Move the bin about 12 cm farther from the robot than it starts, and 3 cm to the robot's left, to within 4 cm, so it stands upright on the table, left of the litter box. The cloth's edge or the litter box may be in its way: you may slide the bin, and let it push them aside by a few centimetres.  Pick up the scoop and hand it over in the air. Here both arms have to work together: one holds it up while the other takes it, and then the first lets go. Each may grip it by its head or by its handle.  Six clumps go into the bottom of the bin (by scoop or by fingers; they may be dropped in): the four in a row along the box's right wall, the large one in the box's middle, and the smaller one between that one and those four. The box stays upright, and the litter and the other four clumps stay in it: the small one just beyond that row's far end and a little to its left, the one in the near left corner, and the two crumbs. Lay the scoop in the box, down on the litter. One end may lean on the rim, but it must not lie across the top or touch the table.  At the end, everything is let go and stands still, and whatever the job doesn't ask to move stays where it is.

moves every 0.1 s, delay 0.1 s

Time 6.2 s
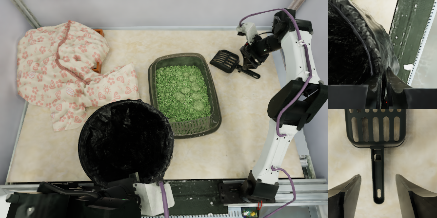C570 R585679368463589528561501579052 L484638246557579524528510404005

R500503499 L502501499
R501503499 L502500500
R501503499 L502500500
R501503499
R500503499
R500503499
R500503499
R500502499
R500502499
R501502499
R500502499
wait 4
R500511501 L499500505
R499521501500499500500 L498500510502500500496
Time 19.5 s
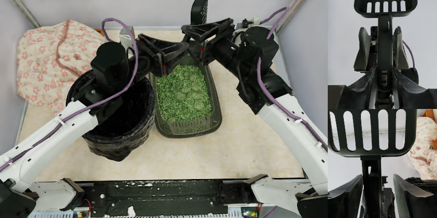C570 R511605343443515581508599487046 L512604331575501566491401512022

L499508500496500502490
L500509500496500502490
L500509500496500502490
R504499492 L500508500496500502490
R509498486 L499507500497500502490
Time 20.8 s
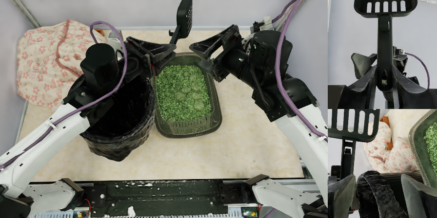C570 R520618334454542578554583487068 L501607333569506572492402516022

R503585515494498436500 L413491519505484503490
R503580519496499437500 L415499521504484504490
R506568519498500444500 L417504522503484506490
R508555519500501450500 L417505522503485506490
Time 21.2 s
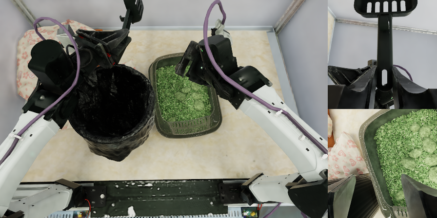C570 R514643337480566572591540489068 L470603341551503586489401510022

R512536516501502462500 L420503520503486506490
R513520514503502472500 L422501519504486506490
R513508510503503482500 L435500515504489505490
R512502508502503488500 L445500514504491505490
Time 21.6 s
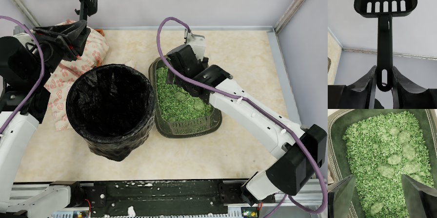C570 R514656340502569572599506491068 L439604349530504595491401507022

R509501506501502492500 L464499511504495505490
R507502505501502493500 L476498510504498504490
R506505504500502494500 L489493506505500504490
R506505504500502494500 L496489503506502504490
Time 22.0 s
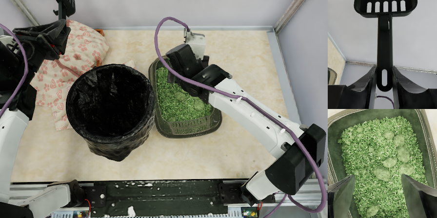C570 R515655340505568573599504490068 L429607352523506597491401509022

R504505503499501495500 L498487502506502504490
R503503502500501496500 L499487502506502504490
L498487502506501504490
L498487502506501504490
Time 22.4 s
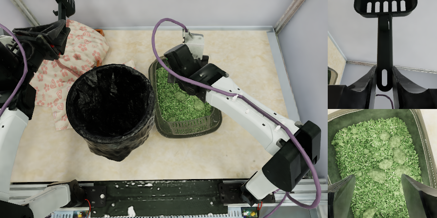C570 R516657341509568573599499489068 L429608352524507597491401509022

L498487502506501503490
L499488501505501502490
L500491500504501501490
L501496500
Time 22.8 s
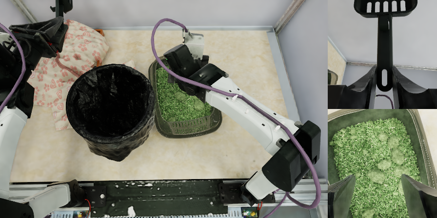C570 R517657341510567573599498489068 L428605352524503597494400504022

L500499500
hold
L499502500
hold
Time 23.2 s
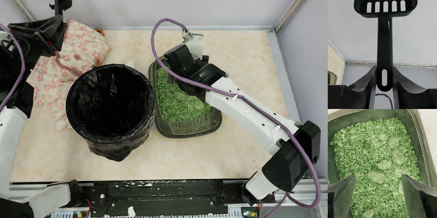C570 R517657341510567573599498489068 L429604352525501597495400503022

hold
hold
L500502500
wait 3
R499505499498504502500
R500510499496508503500
R500523497491518506500
R501538496486527507500
R504549493482533508500
R508554489480537508500
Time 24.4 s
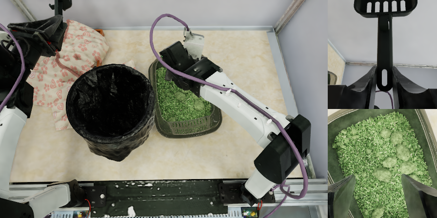C570 R514661342515573567597503476068 L429604352525501597495400503022

R511553486484531506500
R511550487488524505500
R508549487492515503500
R507552489494510502500
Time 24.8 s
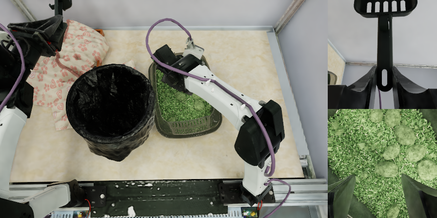C570 R513673341525581553588504452068 L429604352525501597495400503022

R506555490495507500500
R504554493496505501500
R504545496498504501500
R503536495499503501500
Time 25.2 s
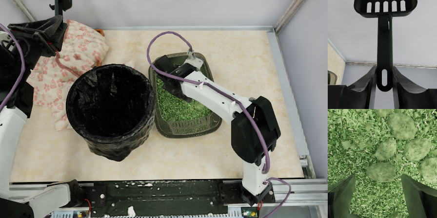C570 R515686338528583549585502448068 L429604352525502597494400503022

R503525496499503501500
R503519497498503501500
R504516496498502500500
R505516495497502500500
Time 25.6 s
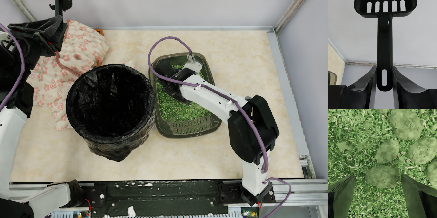C570 R514690339528582550585504447068 L429604352525502597494400503022

R505516494497502499460
R506516493496502499460
R506514493496501499460
R506513494496501499460
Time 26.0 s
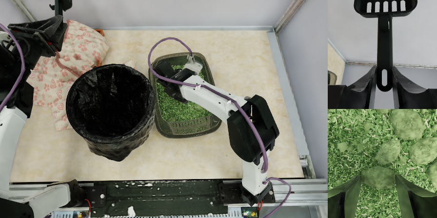C570 R514690339527582550584505446051 L429604352525502597494400503022

R505512494496501499460
R505511494496501499460
R505511494496501499490
R505511494496501499490
R505510494496501499490
R504510493496500499490
R504510493496500499490
R504510493496500499490
R504510493496500499490
R505510493496500499490
R504510493496500498490
R504510493496500499490
R504510493496500499490
R505510494496500498490
R505510494496500499490
R505502495496500499490
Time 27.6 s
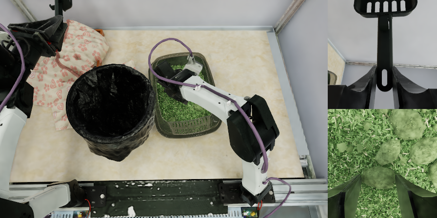C570 R514691339527582550584505446051 L429604352525502597494400503022

R506493496496500498490
R506475497496500499490
R506456500496500499490
R506437502497500499490
R505422506
R505409502503495499490
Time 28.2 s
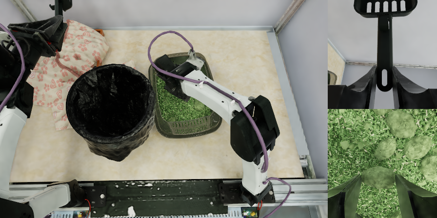C570 R514680340527584547584504445051 L429604352525502597494400503022

R507402494504489498490
R507397486509475496490
R506389482516462496490
R501382478521451498490
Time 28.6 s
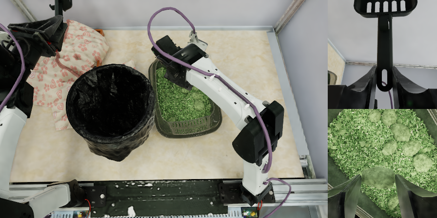C570 R514662340524582551588504454051 L429604352525502597494400503022

R495382479525445499490
R483389481527442499490
R474399480528441497490
R452420471525447497490
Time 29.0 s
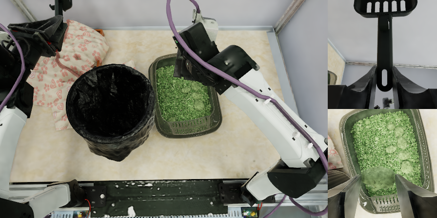C570 R515632332494571570600509499051 L429604352525502597494400503022

R434434462523453498490
R420451456519465500490
R416460455517476503490
R418469460515486505490
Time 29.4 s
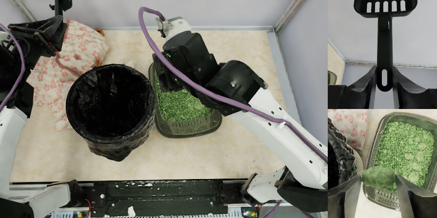C570 R497622318465564568590503544051 L429604352525502597494400503022

R421478465513493505490
R425481469512496506490
R428478470511499508490
R439473475510500510490
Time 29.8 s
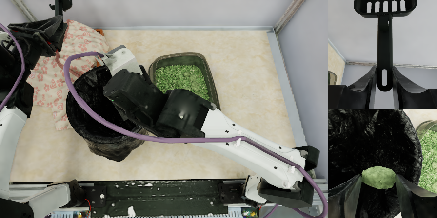C570 R471625302456562565581497558051 L429604352525502597494400503022

R448470479510501510490
R467470487508502509490
R481470493507503508490
R494471498506503507520
